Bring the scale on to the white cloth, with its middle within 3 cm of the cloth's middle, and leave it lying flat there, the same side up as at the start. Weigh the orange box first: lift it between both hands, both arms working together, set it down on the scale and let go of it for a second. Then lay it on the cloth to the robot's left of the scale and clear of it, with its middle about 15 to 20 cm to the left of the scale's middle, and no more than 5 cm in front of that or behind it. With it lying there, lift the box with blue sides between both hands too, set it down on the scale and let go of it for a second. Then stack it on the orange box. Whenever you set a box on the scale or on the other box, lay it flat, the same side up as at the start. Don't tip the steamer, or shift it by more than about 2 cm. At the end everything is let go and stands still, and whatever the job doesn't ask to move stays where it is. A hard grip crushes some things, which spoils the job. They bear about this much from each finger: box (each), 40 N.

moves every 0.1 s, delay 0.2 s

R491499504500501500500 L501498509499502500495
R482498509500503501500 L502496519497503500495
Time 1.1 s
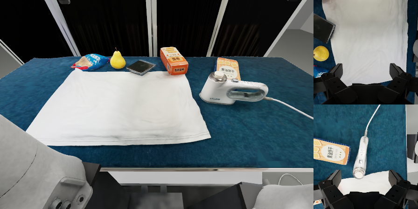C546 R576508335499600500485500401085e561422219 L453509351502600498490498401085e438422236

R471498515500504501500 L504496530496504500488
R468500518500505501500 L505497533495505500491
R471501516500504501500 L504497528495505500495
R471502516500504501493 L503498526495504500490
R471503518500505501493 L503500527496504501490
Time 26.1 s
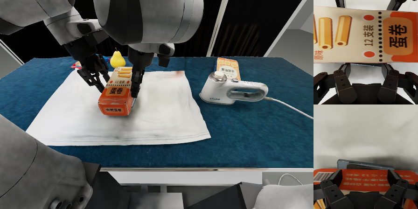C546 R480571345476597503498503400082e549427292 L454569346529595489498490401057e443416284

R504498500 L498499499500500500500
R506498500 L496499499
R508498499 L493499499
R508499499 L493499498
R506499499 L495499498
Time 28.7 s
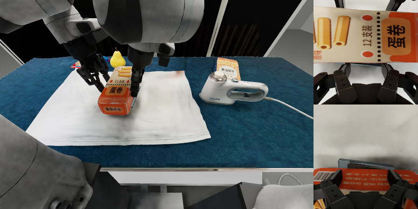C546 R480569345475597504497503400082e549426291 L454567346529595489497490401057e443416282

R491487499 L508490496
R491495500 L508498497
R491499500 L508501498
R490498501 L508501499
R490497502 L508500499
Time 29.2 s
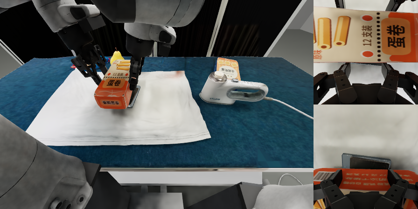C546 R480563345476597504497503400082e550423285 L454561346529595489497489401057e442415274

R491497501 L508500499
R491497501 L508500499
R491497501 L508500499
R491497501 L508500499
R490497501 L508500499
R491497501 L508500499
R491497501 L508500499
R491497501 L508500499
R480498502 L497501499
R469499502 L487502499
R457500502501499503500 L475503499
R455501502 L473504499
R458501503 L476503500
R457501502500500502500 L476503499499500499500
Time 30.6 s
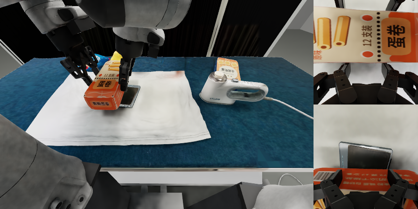C546 R471564345474597504498503400082e547425288 L445562346529595489498490401057e441415275

R456500502 L475503499
R456500502500500503500 L475503499
R455500502 L475503499498500498500
R455501503501499503500 L475503499
R458500503 L479503499
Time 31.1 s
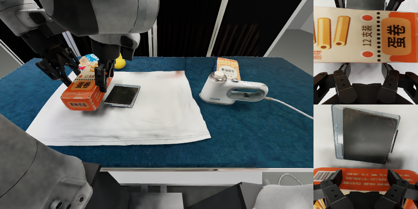C546 R453565345472596503499503400082e539431293 L427563346529595490498490401057e437415279

R460503502 L481507499
R463505502 L484509499499500498500
R471504502 L492508499
R479509502 L500513499
R486513503501500502500 L508517500
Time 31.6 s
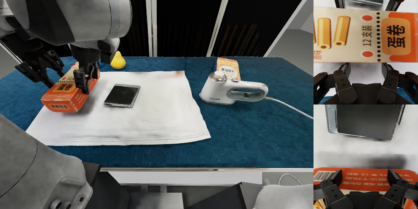C546 R438568346471596503500503400082e531437297 L412565346529595490499490401057e433417286

R485512502 L506516500
R486507502 L507511500
R489501503 L511506500
R494501502 L507505500
R497502501500500500500 L504505500499500500500
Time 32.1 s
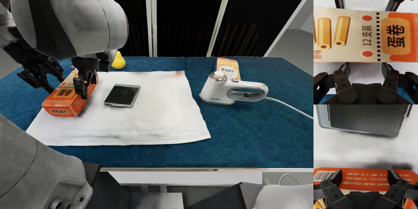C546 R435574346470595503500503400082e528441299 L410571346529595490499490401057e431419292

R498501501 L504502500
R501500501 L501501500
R503500501 L498500501
R506500501 L495500501
R508500501 L493500501
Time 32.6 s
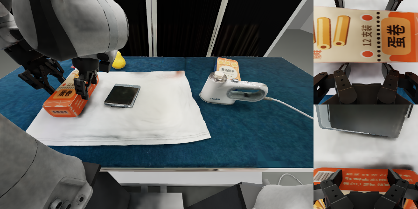C546 R436574346470595503500503400082e528441300 L409572346529595490500489401057e431419293

R508500500 L493500501
R504499500 L496501501
L499501501
hold
hold
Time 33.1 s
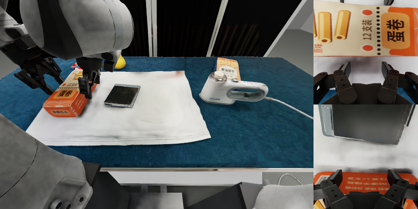C546 R438574346470595503500503400082e529440299 L407571346530595489500489401057e430419293

hold
R501491500 L499491501
R501480500 L499481501
R503468499 L500467501
R505464499 L501463500
R514470501499501499500 L509469501501500500500
R520475503 L517475503501501500500
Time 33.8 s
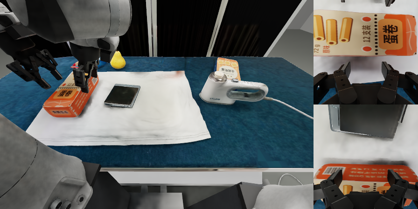C546 R438566347470595503500504400082e532437297 L407565347530595489499489401057e431417287

R529483504499502499500 L528485506
R532488504498502500500 L533489509500502500500
R523495502 L522495506
R522494503499501500500 L522495506500501500500
R525493503498502500500 L526493507
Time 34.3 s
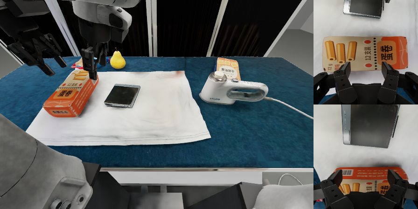C546 R451554349471596502497502400082e541427289 L417553350529595489497490401057e436415274

R536490505498502500500 L538491510501502500500
R524493505 L525494507
R520494502499501500500 L520495505501501499505
R523493502498502500500 L525494507500501499505
R537490507498502499500 L538491511500502499500
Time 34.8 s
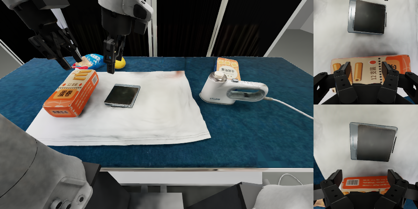C546 R464551351471596501494499400082e548423284 L430550353529595489494491401058e439415271

R524493505 L525494508
R519495501499501500494 L520495506501501500500
R525494502499502500494 L525494506
R538490507498503500495 L538491510501502499500
R524492504 L526494508
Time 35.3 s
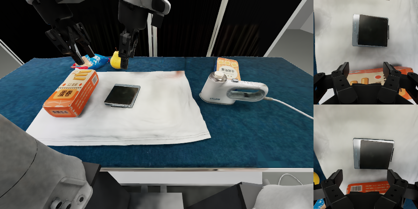C546 R477548353472596499491497400078e551420279 L443547356529595489491491401062e440415270

R519495503 L520497507
R525496504499501500500 L526497508500501499500
R538493507498503500500 L539495511500503499500
R524494504 L526496508
R519497503499501500495 L520498507
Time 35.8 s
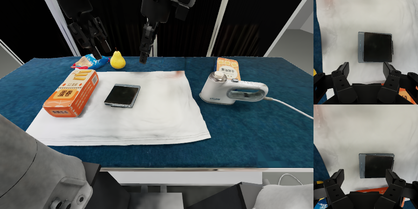C546 R490545355472596498488495401075e554418273 L455544359530595489488492401062e442415270

R524498503499501500495 L525498508501501500500
R538496507498502500500 L539497511501502500500
R525496505 L527499508
R520498504499501500500 L521501507500501499500
R524499504499502500500 L525500509
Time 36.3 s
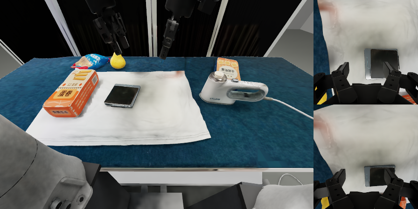C546 R507543359472596496484491402070e557417269 L473542364529595488484492402062e444415274

R538499506498503500500 L539500511501502499500
R525498504 L526500508
R520499504499501500495 L521501507500501499500
R524500505499501499495 L526501509
R538501507498502499500 L540502511500502499500
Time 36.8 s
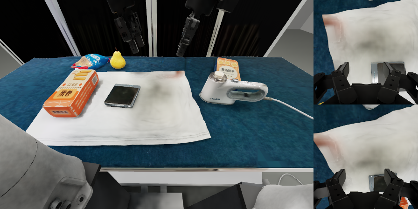C546 R520542361471596495481489402070e560416268 L485542367530595488481493402062e446416280

R526500504 L527503507
R520501505498501500500 L521503507500501500500
R524502506 L525503509501502499500
R538504508498502500500 L539504511
R525502505 L526504507
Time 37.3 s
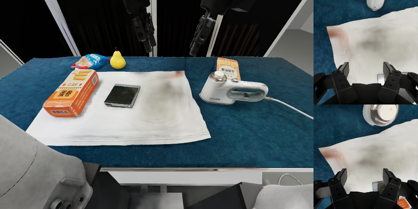C546 R533543363472596494479487403065e562416269 L498543371530594487478494403062e449417286

R519503504498501500495 L521504507500501500505
R523504506498502499495 L525504509500502500505
R538506508498503499500 L538506511500503500500
R526504506 L526505508
R520504505498501500500 L521504507
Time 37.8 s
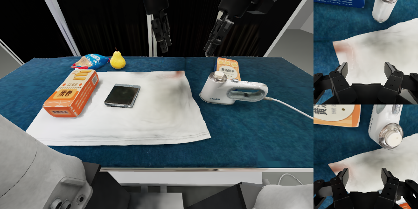C546 R548545366471595492475485404060e565417273 L513545375530594486474494403067e453419294

R523505506 L525505508501501499500
R537507508498502500500 L538509510501502499500
R526505505 L525508508
R520504504498501500500 L520506508500501500500
R523506506 L524505509500502500500
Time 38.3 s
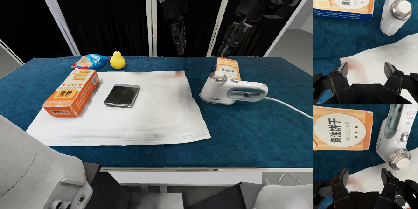C546 R563548368470595491472482406060e569419278 L528549378531594486472495404067e458424303

R537509508497502500500 L538509509
R526507505 L526508507500501500500
R520505505498501500494 L521505507501501500500
R523505506499502499494 L524505508501502500500
R536509507498502499495 L537509510
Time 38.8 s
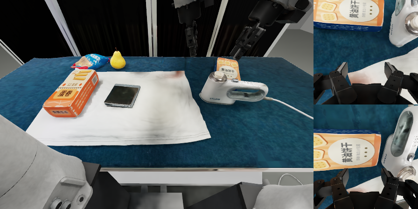C546 R575551370469594489470479407060e573421283 L540552382530594485469495405067e463429310

R526507505 L527508507
R518504505498501500500 L518505507500501499500
R516503505 L516502506
R523505504 L523505505500502500500
R520506504499501500500 L521507505
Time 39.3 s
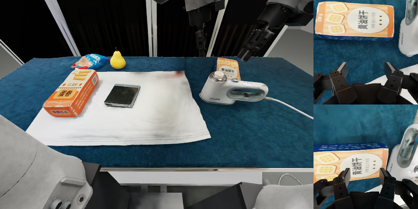C546 R587553373469594488467478408054e577424288 L552555385531594485467496406067e469435316

R513503503 L514504505
R508501502 L507501504
R508502501 L507501502500501500500
R508502502498500500500 L508502501
R508503502 L509502502
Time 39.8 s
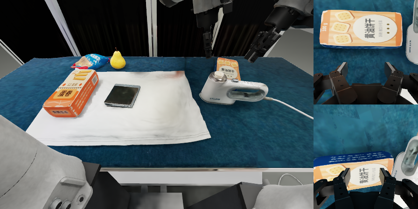C546 R594555374469594488466477409054e580426291 L559557387530594485465496406067e473440319

R509502502 L508503502
R508502501 L508502502
R508502501499501499500 L508502502
R505501501 L505501501
R503501501 L502500500
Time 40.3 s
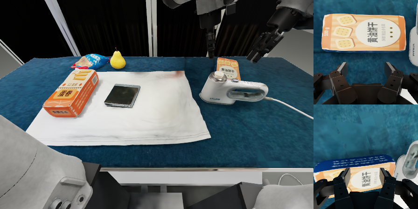C546 R597556375469594487465476409054e581427293 L563558388531594485464497407067e474442320

hold
hold
R501508500 L503507499
R502515500 L505515499500501500500
R502522501 L506522500
R501522501 L506523501
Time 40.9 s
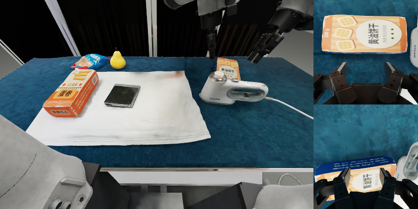C546 R598558375469594486465475410054e582428294 L564559388530594484464496407067e475443321

R500522502 L503522501
R500524502 L502524501
R501525501 L501525501
R500523501 L502523501
R494511504 L508511499
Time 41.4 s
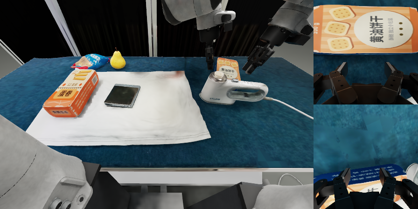C546 R599570374469594486465475410054e584432300 L565571388530594484463496407067e478449325

R488503507 L514502497
R486498507501501501500 L515497495
R489499505 L512499495499500499500
R492499503 L508501497
R491499504 L510500496
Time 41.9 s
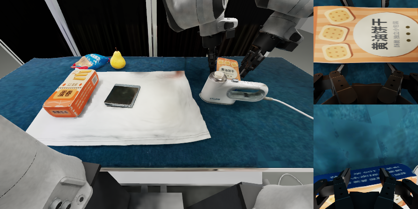C546 R595574376469594486465475410054e584434303 L569575386530594485463497407067e481453326

R492489503 L510489496
R492478503 L509479495
R492466503 L509466495
R491463502 L508463494
R491464502 L508464494
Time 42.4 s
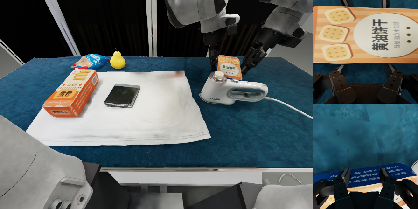C546 R595569377469594487464476410054e583432300 L570570387530594484463496407067e480451325

R491465502 L508465493
R491465502 L508464494499500498500
R491464502 L508464494
R492470502 L509470494
R492475502500500502500 L509474494
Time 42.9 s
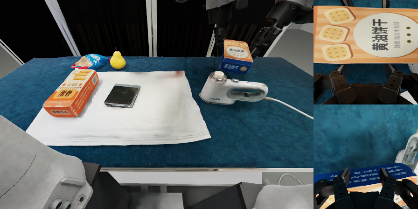C546 R595551377469594487464476410054e580426291 L570552387530594484463496407067e477442319

R492487503 L510487494
R492496503 L509495495
R492501503 L509500495
R492500503 L509500495
R492499504 L509498495
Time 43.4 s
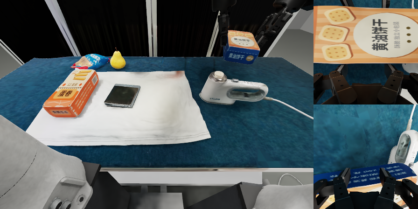C546 R595543376468594487465475410054e578423287 L570544387530594484463496407067e475439317

R492499504 L509498495
R492499504 L509498495
R492499504 L509498495
R492499504 L509498495
R492499504 L509498495
R492499504 L509498495
R492499504 L509498495
R492499504 L509498495
R483494501 L500494492
R474490498 L491489489
R463484494500499501500 L480484485500499499500
R461483493 L478483484
R465485494 L482485485
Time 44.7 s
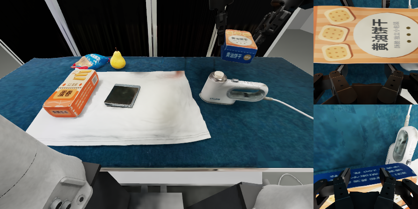C546 R590541375468594487465475410054e577422285 L565542385530594484464496407067e472436315

R464488493 L481488485500499498500
R461490493501499501500 L479490484
R463492493 L480492484500499499500
R463496494 L480496485
R463500493 L480500485500499499500
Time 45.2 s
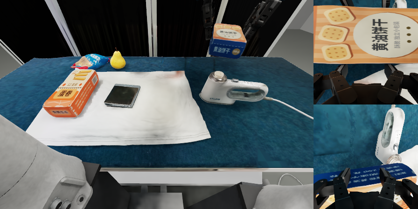C546 R575534370469594486467475409054e571418276 L549536380529594485465496406067e464427305

R463502494 L480502486
R463503494501499501500 L480503486500499499500
R463506494 L481506485
R463508494 L480508485500499499500
R461508494 L478508485
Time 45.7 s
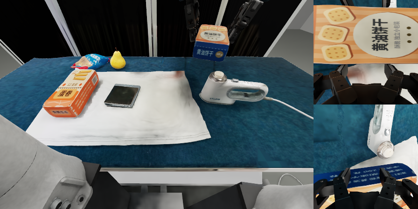C546 R560535366469594485469475408054e567417271 L534537375528595486467496406067e458421297

R462507493501500500500 L479507485501499500500
R461508493 L478508485
R461509494501499501500 L478509485
R461508494 L478509485500499499500
R461508494 L478508486
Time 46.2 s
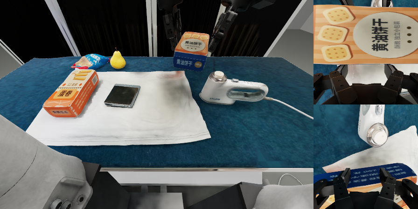C546 R544541361470594485470475408054e564417270 L518542370527595487468496405067e454418290

R460508494 L477509486
R460508494501500501500 L477509486500499499500
R461508495 L478509486
R461509494501499501500 L478508485500499500500
R461509494 L478508485
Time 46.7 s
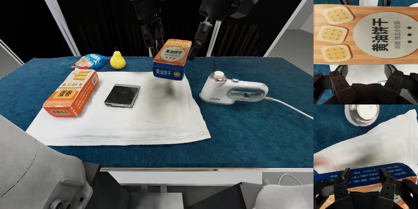C546 R528545356469594485472475407054e561417271 L502547365526596488470496405067e450417285

R461509494 L478508486
R460508494501500501500 L477509486500500500500
R460508495 L477509486
R460508495 L477509486500499500500
R459507495501500501500 L477509486
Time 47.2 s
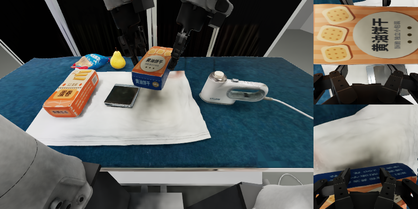C546 R512551351470594484473476407054e558418274 L486552359525596489472496404067e447416280

R459507495 L477509486499499500500
R460507495501500501500 L477509486
R459507495 L477509486
R459508495501499502500 L476509485500500500500
R463506497 L481507487
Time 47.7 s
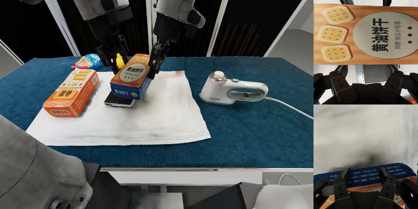C546 R496556346470594483475476406054e555420279 L469557354524596489474496404067e444415278

R466509498 L483510488500500500500
R468510498 L485513489
R474508500 L492512490
R482510503 L500514493
R488511506 L506516496
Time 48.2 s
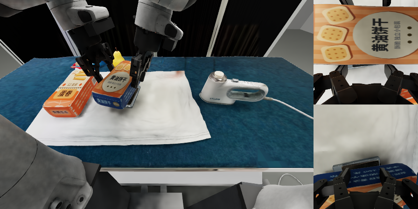C546 R482562342470594483476475406054e551423285 L456563350523597490475496403067e442415278

R487511505 L505516495
R488507505 L506511495
R490502506 L509505496
R495501505501500500500 L506504497499500500500
R498502503 L503504498
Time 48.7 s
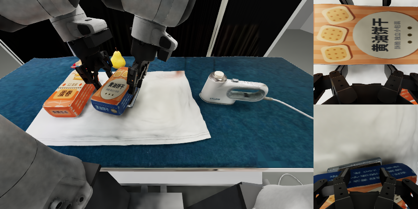C546 R480568341470594483476475406054e549426290 L454569349523597491475497403067e443416285

R498499504 L502501499
R500498502 L499500499
R503498501 L497500500500500500500
R506498500 L495499501
R507498499500500499500 L493499502
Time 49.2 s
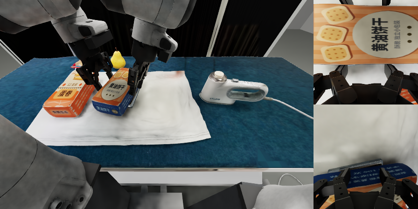C546 R481569342470594483476475406054e549426291 L453570349523597490475496403067e443417286

R507499498 L492499502
R504499499 L496499501
R502500500
hold
hold
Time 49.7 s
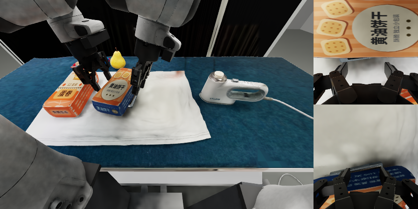C546 R483568341471594483476476406054e549425290 L451569350523597491475496403067e443417286

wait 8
R497502501 L503502499
R493503502 L507504499
R489502504 L510504498
R489500505501500501500 L510502497500500499500
R491499504 L508501496
R490498504501501502500 L508500496499501499500
R491491504 L508494496
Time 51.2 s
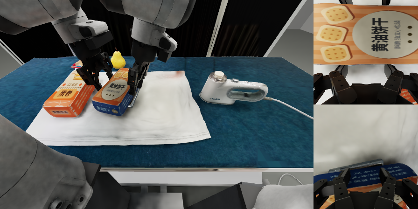C546 R481569342471594483476476406054e549426291 L454570349523597491475496403067e443417286

R491485504 L508487496
R491475503 L508478495
R491470502 L507475494
R490474502 L507479495
R491480503 L507485495
